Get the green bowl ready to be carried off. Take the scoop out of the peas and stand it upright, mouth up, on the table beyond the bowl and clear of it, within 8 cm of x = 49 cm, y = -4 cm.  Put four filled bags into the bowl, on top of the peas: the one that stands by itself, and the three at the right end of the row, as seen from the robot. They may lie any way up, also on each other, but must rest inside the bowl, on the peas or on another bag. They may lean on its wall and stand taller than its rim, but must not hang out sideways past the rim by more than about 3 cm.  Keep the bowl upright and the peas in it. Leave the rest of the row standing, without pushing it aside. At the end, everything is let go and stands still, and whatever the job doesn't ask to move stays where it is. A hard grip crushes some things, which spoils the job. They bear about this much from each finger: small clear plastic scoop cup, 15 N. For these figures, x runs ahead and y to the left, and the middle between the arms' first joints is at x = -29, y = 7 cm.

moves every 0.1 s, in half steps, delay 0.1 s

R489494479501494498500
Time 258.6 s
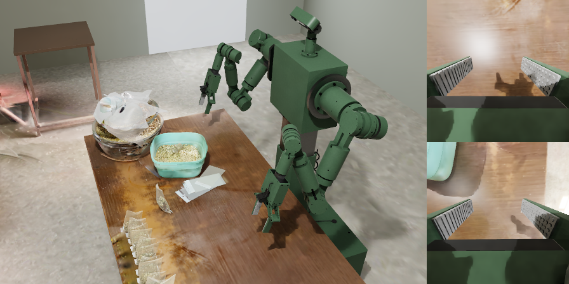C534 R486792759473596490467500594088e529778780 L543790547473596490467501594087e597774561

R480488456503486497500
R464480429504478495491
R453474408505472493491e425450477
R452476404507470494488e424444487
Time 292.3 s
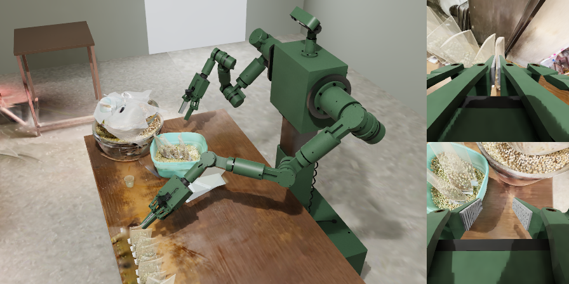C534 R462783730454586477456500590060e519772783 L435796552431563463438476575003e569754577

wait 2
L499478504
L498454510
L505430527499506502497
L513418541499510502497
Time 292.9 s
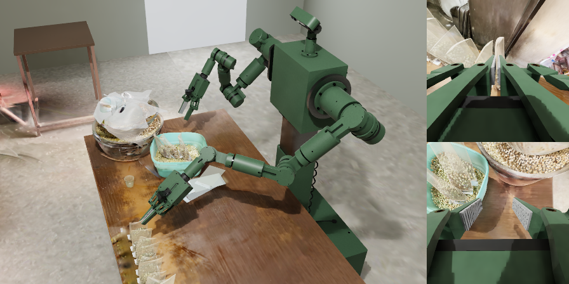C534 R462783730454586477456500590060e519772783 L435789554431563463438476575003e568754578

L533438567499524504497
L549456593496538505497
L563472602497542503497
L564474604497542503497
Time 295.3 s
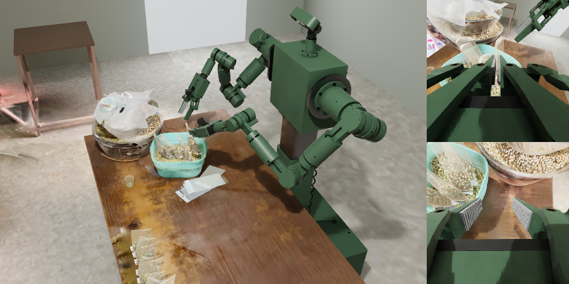C534 R462783730454586477456500590060e519772783 L475775681450553568577492563003e574763584

L502556507e524524522
L499534504e516516525
L499514504500500500519
L499504502500500500519
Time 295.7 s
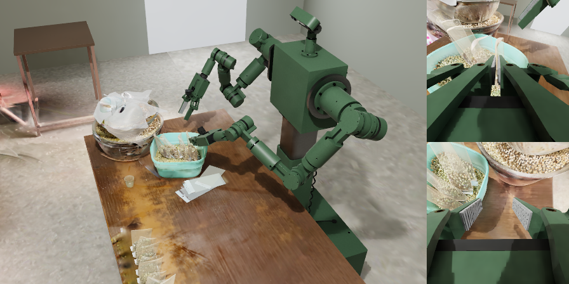C534 R462783730454586477456500590060e519772783 L474786682450554568577492563003e578767587

L500502500500500500516
hold
hold
hold
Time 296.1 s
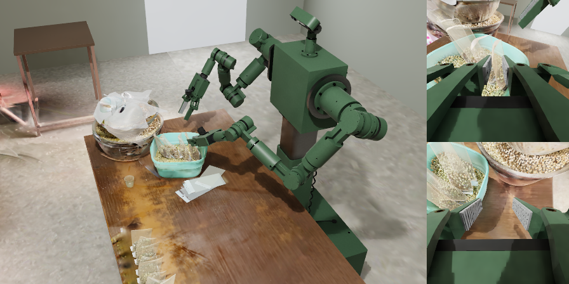C534 R462783730454586477456500590060e519772783 L474786682450554568577492563020e579767587

hold
L508486490
L516472478
L526456463500500500508
L535444451500500500508
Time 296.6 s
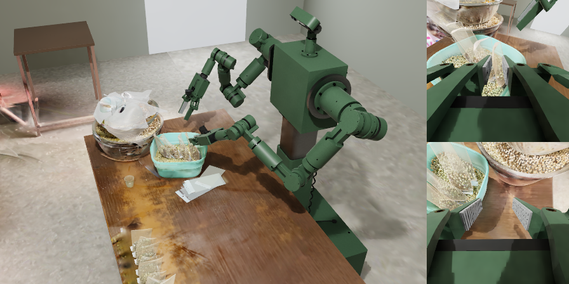C534 R462783730454586477456500590060e519772783 L476783680450554568577492563020e579767586

L542454437500500500512
L550464429500500500508e528518459
L554472424500500500512e535520457
L554476424502500501509
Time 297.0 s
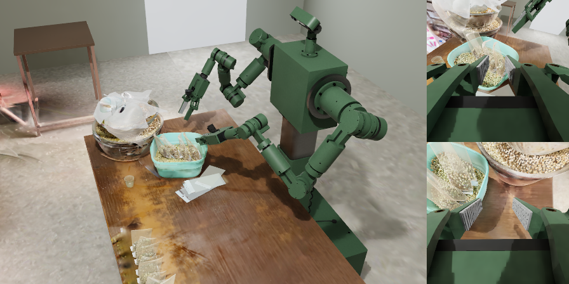C534 R462783730454586477456500590060e519772783 L487772664451554568578492562033e583770576

L545482436500500500510
L536488449500500500506
L519492473
L502500494
